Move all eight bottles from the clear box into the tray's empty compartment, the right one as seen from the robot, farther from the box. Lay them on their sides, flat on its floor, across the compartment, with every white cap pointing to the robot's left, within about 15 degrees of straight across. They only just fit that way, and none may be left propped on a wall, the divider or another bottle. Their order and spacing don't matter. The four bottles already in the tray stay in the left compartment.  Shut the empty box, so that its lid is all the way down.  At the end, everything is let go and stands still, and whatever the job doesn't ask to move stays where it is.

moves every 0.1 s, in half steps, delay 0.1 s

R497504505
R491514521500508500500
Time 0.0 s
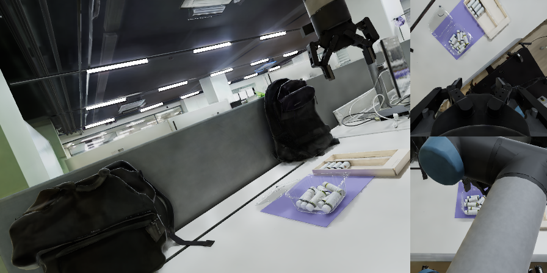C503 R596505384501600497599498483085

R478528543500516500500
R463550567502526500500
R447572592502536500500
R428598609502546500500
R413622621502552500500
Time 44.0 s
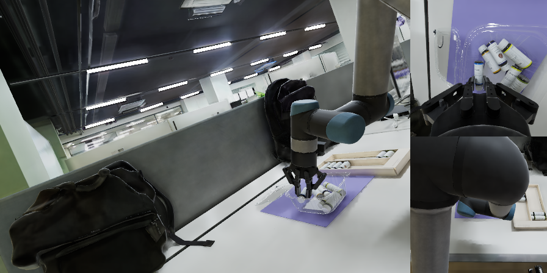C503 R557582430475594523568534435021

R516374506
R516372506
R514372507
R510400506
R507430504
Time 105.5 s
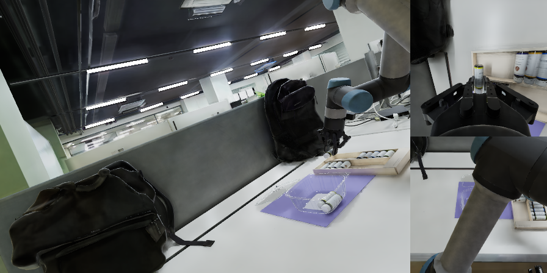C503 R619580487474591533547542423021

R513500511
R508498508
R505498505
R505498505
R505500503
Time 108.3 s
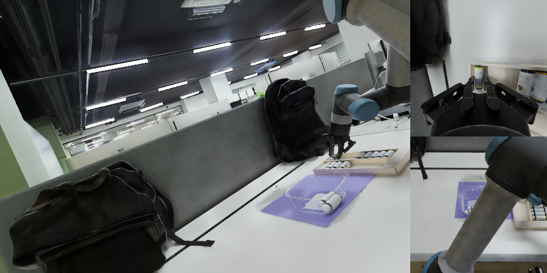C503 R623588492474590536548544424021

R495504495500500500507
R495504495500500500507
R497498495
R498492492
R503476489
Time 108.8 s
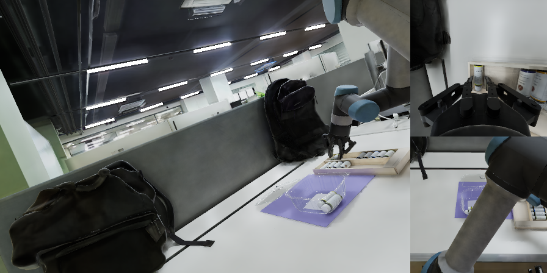C503 R623588491474590536548544424028

R509462485
R506436484
R502416485
R492402477
R480392468
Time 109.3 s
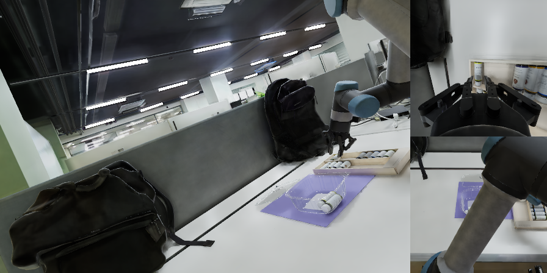C503 R623580489474590535548544424028

R472388464
R468386461
R474412471
R483436480
R491460488
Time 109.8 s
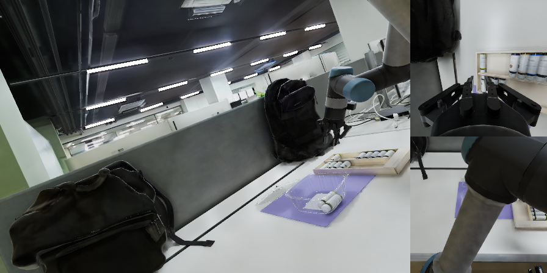C503 R619567484474590536548544424028

R497476495
R500484498
R500488500
R500492500
R500494500
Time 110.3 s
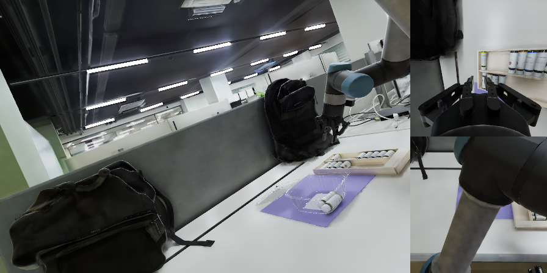C503 R618565483474590536548544424028

hold
hold
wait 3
R488506493496500499500
R452514475485502500500
R403526442469504500500
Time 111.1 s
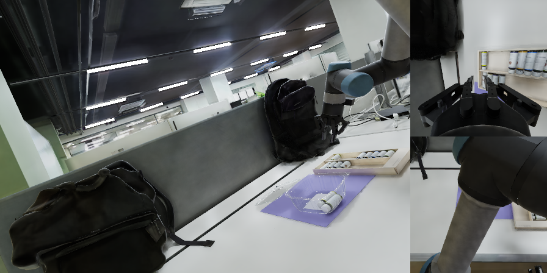C503 R618564483474590535548543424028

R350538402453506495500
R307542354439510488500
R339532375450508488500
R326530341443508479500
R325524311439508470500
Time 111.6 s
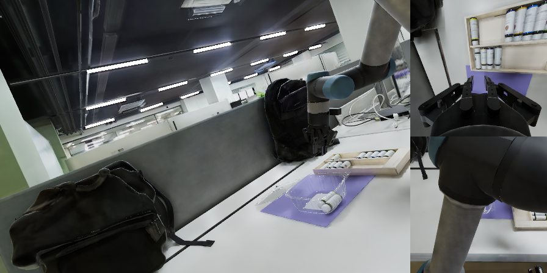C503 R595570466478597512546521414028

R362516345452506473500
R363510316450506465500
R375500304454504458500
R385494296455502453500
R404488307464502453500
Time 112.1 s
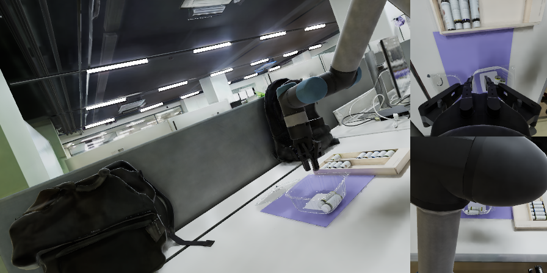C503 R573573438496599485544489411028

R431486346472500462500
R458486397483500473500
R477490442492500484500
R489492472496500491500
R493494489
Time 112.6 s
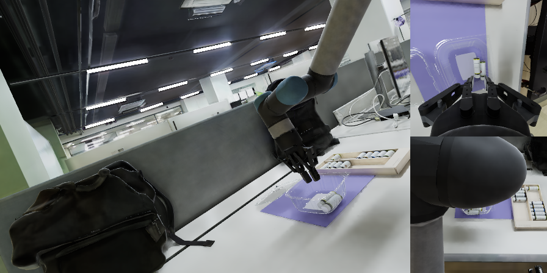C503 R565572420511596473540471413028

R495496497
R496496501
R499498502
hold
hold
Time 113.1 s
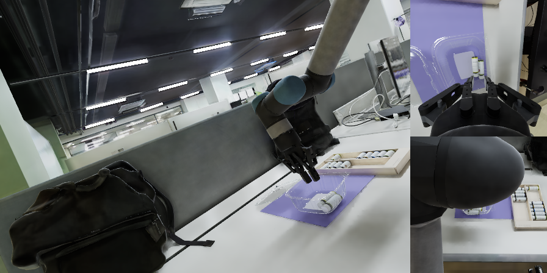C503 R564571419512596473540471413028

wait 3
R508510500507496502472
R516518498512494505472
R518520498512494505472
R522524497515494509490
R526528496516492508487
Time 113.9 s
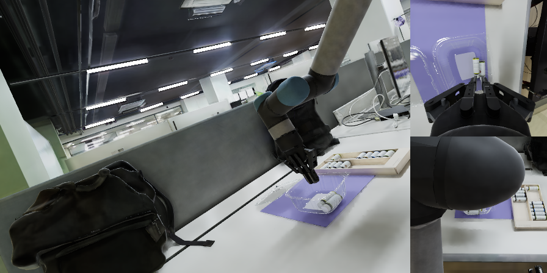C503 R565573419511597478542475413001

R522524497514494507500
R521528495514494507500
R519530495512494507500
R519534493510496506499
R517538494509496504499
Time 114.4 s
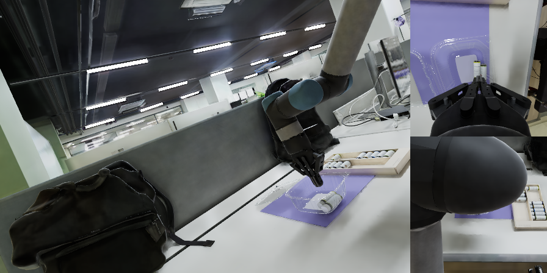C503 R568577419508599485546483413001

R513540493505498503499
R511542493
R508544492
R508544492
R506540492
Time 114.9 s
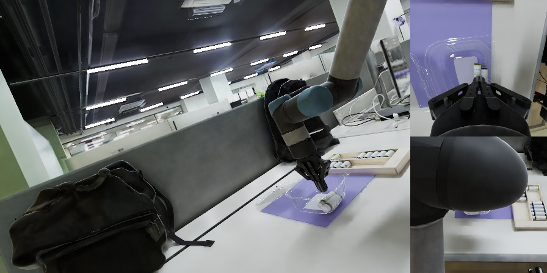C503 R570582418507599488547486413001

R505534495
R501526498
R500520500
R496516507
R491514515
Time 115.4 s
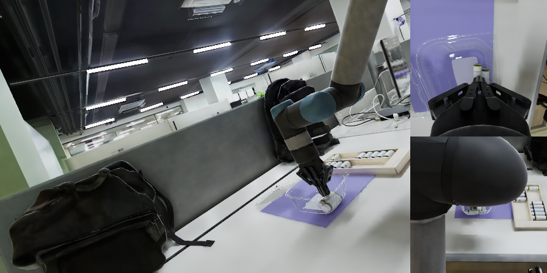C503 R570586418507599488547486413001

R493510514
R490508517
R490508517
R489508515
R489508515
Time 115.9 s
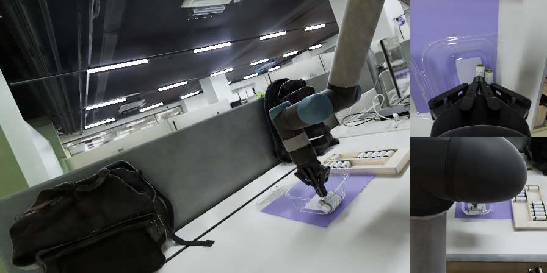C503 R568586422507599488547486413001

R489508515
R489508515
R490508511
R493496506
R496482499
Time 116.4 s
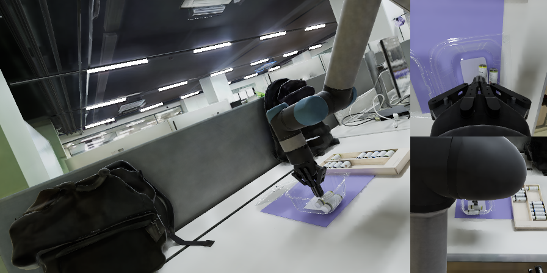C503 R567587424507599488547486413001

R499482496500500500499
R500484494
R502490491502500501499
R502494491505500503499
R503498489
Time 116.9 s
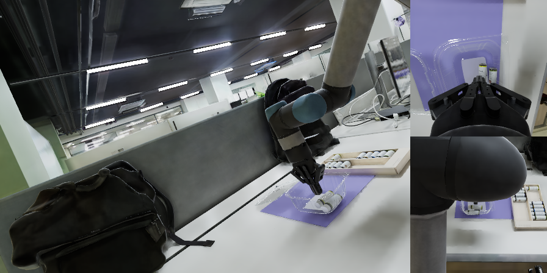C503 R567584424506599489547487413001

R503500489505500503499
R504500491
R506500490505500503499
R506500490
R504500493505500503527
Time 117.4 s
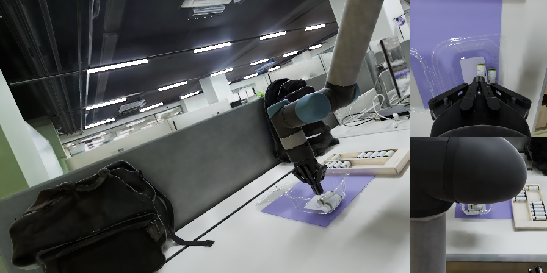C503 R567584423505599491547490413001

R505500495502500501527
R503500495502500501527
R503500497500500502526
R501500498500500500512
hold
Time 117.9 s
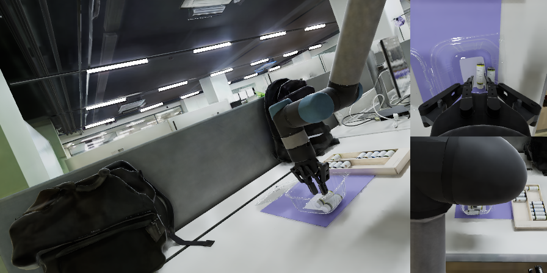C503 R568584422504600493548491412028

hold
hold
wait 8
R499508502496502499506
R499518502493502498506
R498526500493502498506
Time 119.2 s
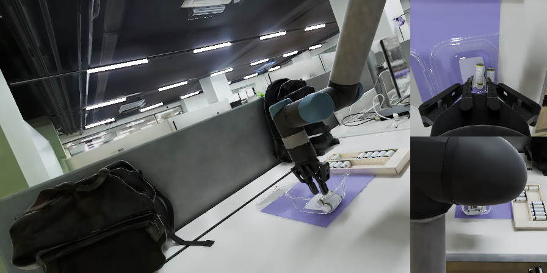C503 R568584422505600492547490412028

R500532498493502498506
R499532496
R501530496
R501526496
R501522496
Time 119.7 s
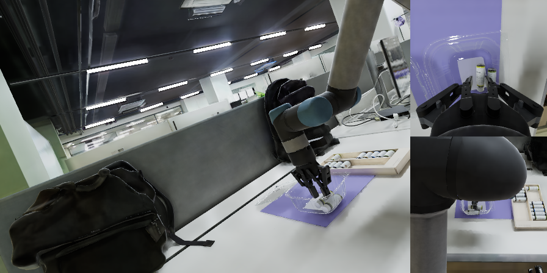C503 R568588422506599489546488412034

R500516498
R501512496
R501510496
R501508496
R501508496500500500466
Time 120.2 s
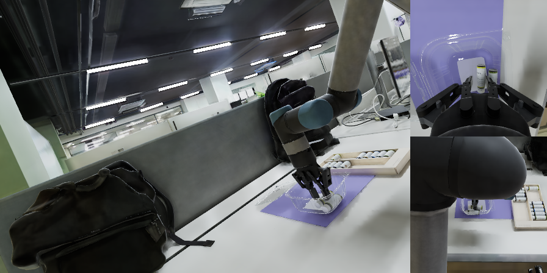C503 R568589422506599489546488412034

R501506496500500500466
R501504496500500500466
hold
R500496498500500500479
R500492498500500500479
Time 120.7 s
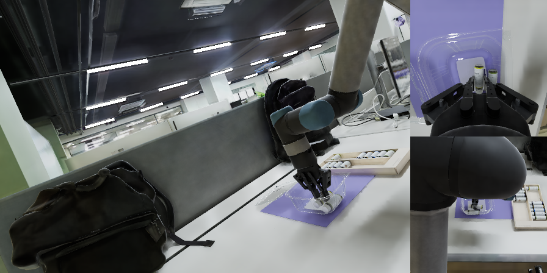C503 R568590422506599489546488412021

R500456498500500500479
R500422498
R500390502
R501368506
R505356511
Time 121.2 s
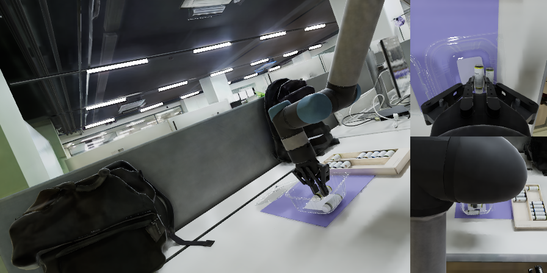C503 R568580421506599489546487412021

R508350515
R508382515
R507416513
R506448509
R504468507
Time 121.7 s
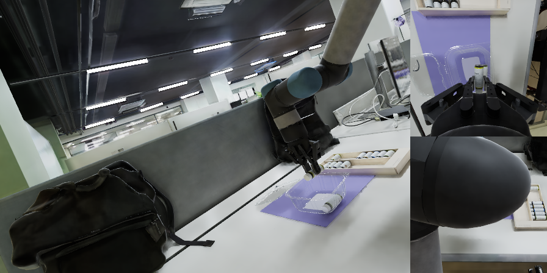C503 R569566422506599489546487412021

R504480507
R501484506
R501488506
R501492504
R500496502
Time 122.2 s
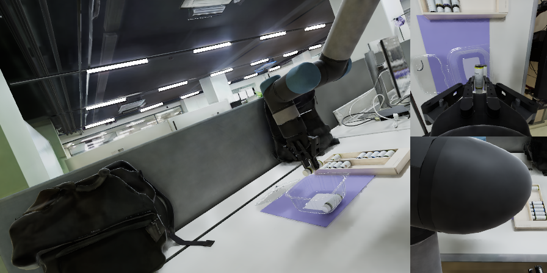C503 R569563423506599489546488412021

hold
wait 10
R506508515500500502490
R522520563505500513490
R552538627515500525490
R597556698528500536490
